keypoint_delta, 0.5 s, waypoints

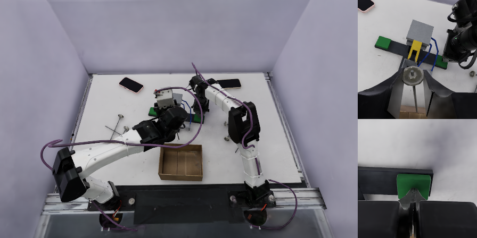R 109 884 585, 3 97 24, 99 0 -15, 0. L -37 671 464, -1 34 94, 98 -18 8, 30. Camera 926, 0 85 53, 100 0 0

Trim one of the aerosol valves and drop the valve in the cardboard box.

R500523502502502495502501495 L510508464425572461490565451
